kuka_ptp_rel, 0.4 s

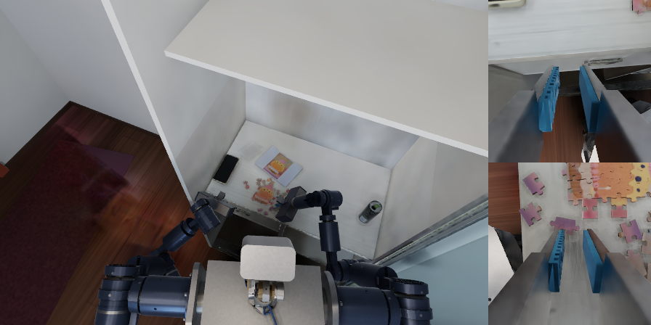R joints -72 103 84 -90 14 92 -53, 451 -80 30, 22 45 -87, 89 -45 -1, 16. L joints -103 -96 145 -114 7 101 -28, 445 169 70, 43 -21 -88, -43 -90 1, 17. Camera -83 37 1326, 51 3 -86, 5 -100 -1

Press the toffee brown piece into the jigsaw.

R: PTP_REL {A1 1.03, A2 1.11, A3 -0.43, A4 1.95, A5 -1.06, A6 -0.83, A7 0.49}
R: GRIP(15.7)
L: GRIP(15.5)
